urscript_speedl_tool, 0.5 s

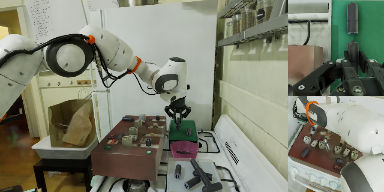R 168 318 875, 7 93 36, 98 0 -20, 21. Camera 420, -1 20 98, 100 4 0

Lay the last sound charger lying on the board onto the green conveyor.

speedl(in_tool([0.000, 0.000, 0.000, 0.00, 0.00, 0.00]), a=5)
rq_move(253)
